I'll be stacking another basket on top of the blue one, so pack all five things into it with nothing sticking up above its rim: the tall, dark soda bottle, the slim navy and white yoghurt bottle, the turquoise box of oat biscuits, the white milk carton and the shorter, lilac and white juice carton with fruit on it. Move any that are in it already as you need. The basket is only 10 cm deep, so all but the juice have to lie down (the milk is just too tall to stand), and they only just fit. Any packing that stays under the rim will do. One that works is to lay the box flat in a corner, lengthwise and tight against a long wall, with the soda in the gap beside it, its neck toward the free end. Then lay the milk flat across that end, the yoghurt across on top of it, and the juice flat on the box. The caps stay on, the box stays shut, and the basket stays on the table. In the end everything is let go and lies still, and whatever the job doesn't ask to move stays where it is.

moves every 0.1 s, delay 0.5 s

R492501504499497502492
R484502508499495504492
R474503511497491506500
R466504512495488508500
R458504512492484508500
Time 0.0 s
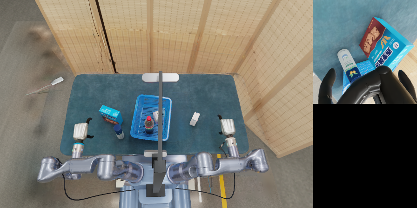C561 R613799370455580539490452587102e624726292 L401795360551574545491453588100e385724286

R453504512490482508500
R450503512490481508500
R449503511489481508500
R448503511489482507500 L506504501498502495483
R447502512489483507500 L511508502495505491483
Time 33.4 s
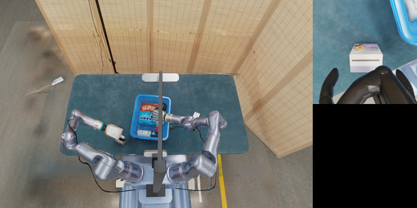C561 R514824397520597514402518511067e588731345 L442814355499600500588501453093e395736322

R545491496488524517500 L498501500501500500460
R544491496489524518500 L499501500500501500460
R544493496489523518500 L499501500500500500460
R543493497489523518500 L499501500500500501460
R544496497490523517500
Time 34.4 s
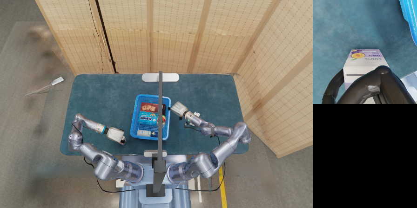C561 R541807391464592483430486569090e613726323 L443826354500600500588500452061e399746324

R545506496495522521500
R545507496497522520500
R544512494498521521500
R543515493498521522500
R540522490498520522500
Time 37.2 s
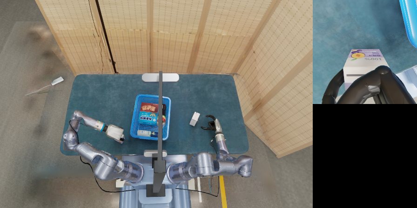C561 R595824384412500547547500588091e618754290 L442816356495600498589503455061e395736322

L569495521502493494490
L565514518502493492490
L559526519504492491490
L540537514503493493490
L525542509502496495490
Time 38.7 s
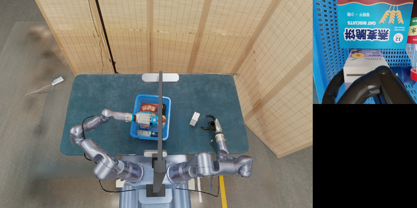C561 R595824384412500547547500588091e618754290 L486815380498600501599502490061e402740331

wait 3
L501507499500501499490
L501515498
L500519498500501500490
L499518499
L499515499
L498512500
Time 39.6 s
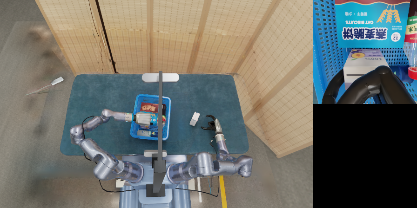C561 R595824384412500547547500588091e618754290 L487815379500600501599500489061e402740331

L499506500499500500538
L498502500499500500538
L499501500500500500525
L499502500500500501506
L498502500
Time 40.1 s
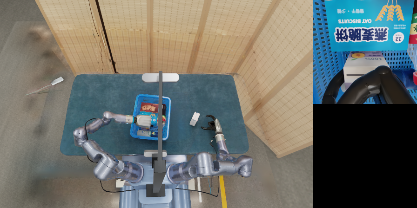C561 R595824384412500547547500588091e618754290 L487822379501600501599499487061e404746330

L498501500
hold
hold
hold
hold
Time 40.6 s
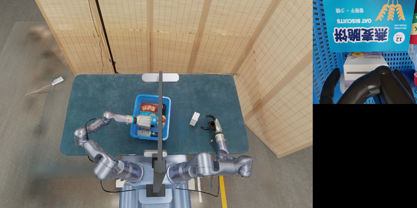C561 R595824384412500547547500588091e618754290 L487823379501600501599499487088e405747330

hold
R491504505 L498491501
R481508510 L497481501501499500500
R471510515 L490467499501500500500
R468510518 L482459496500502499500
R471509516 L461468492499503499500
R476508513500501501500 L444480486498503499500
R487504508500501500460 L434490485
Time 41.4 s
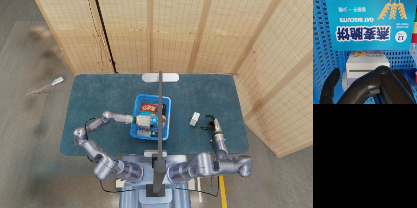C561 R593825385411501546546500589091e618756291 L486821379500600500599500487088e403745330

R494500504500501502460 L434493484
R499499501501501501460 L434495481500498499500
R500499501501500500460 L434495481
R500499501500500500460 L442496483500498500500
R500499500500500500460 L450496485501497501500
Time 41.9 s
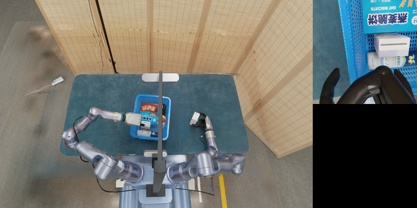C561 R580830392411502546546500589082e613764295 L468807374501600499599499483088e395735322

L463497487
L471498490501498501500
L486498496
L495499499
hold
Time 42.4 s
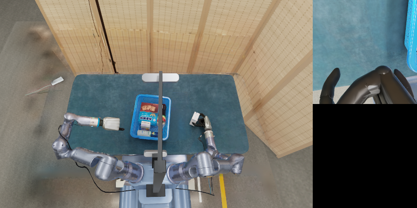C561 R579831393412501547547500588061e612765295 L436805365501600500599499486088e389733310

hold
R500489502
R500479503501500499490
R492471506502498494490
R483469507501496490490
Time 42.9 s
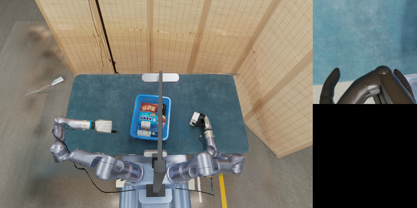C561 R579831393412501547547500588061e612764295 L426804361500600501599500488088e387732306

R469471512502492486490
R462475516502490481490
R457476517502489479490
R456476516501490480490
R456477514499489479490
R455478512498489478490
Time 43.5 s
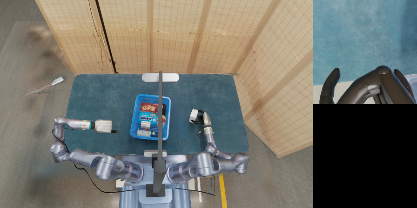C561 R574820395410513542541492591061e615758296 L426804361500600501599500488088e387732306

R455478512499489477490
R454479510499489476490
R454480509500489476490
R453481508500489476490
R450488506499490476490
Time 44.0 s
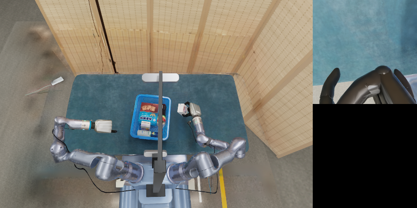C561 R554809402417551525516478596061e612750316 L426804361500600501599500488088e387732306

R446492505499491477490
R442500502498491479490
R441504500497491480490
R443509498497492480490
R443511497497492480490
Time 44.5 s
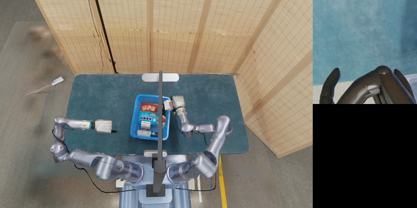C561 R532800407447584511487479597061e593737341 L426804361500600501599500488088e387732306

R451518495497493484490
R459522495498494488490
R477525497499496492490
R487524498500498497490
R497514500
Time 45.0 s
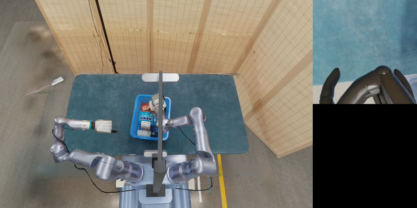C561 R506801408484599503467492594061e559732351 L426804361500600501599500488088e387732306

R498504499
hold
hold
hold
R499508500502498500490
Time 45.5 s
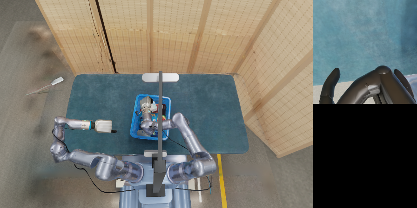C561 R493812406499600500460500592061e539738347 L426804361500600501599500488088e387732306

R499516499504498501490
R501522497
R502521498502499499490
R501516500
R500513499
R500506500500500500539
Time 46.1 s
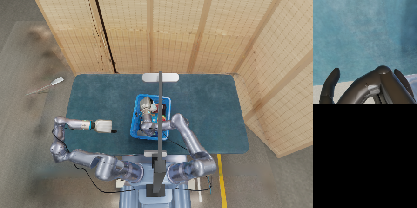C561 R492814407498600503459497591061e538740346 L426804361500600501599500488089e387732306

R501503500500500500539
R500501501500500500525
R501502500499500500506e497495500
R500502498e497495500
hold
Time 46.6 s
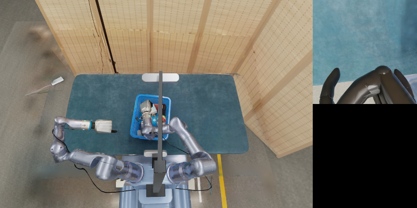C561 R492822406499600505458495591062e537746344 L426804361500600501599500488089e387732306

hold
hold
hold
hold
hold
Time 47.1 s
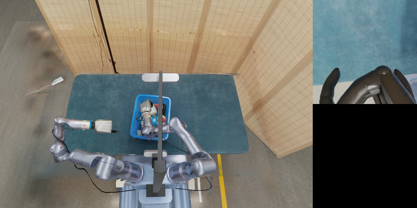C561 R492822406499600505458495591087e537745344 L426804361500600501599500488089e387732306

hold
hold
R502490500500501501500
R504480499
R518472503501502502500
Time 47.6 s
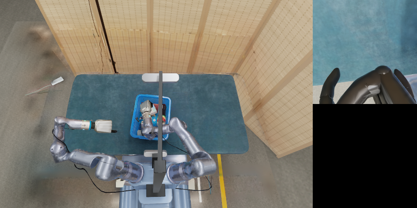C561 R492823406498600505458495591087e537745344 L426804361500600501599500488089e387732306

R531470505501502503500
R552473507503502504500
R564478505504500505500
R572486501504501505500
R572488498505501505500
R572493493505502504500
R571495490504503504500
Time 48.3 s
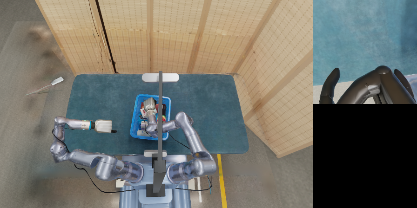C561 R501812406494600505459493591087e547737349 L426804361500600501599500488089e387732306

R563497488503503503500
R556497489502504501500
R541497491501504501500
R531497493501503501500
R515498497
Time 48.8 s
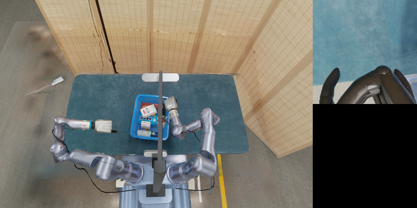C561 R531805405484598512461483591087e577730349 L426804361500600501599500488089e387732306

R506500499
hold
hold
hold
hold
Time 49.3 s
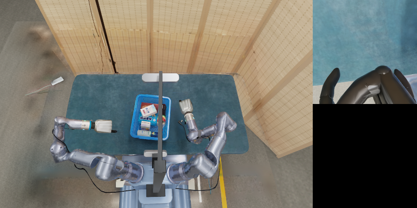C561 R557804400481597516468478592087e596727340 L426804361500600501599500488089e387732306

hold
hold
hold
hold
hold
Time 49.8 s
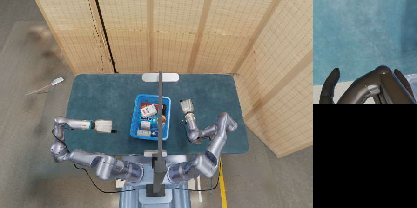C561 R558804400481597516468478592087e597726340 L426804361500600501599500488089e387732306

hold
hold
hold
hold
hold
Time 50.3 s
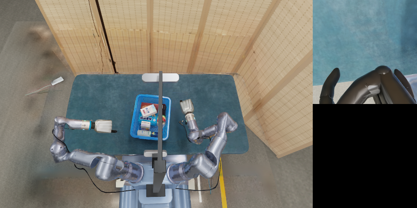C561 R558804400481597516468478592087e597726340 L426804361500600501599500488089e387732306

done
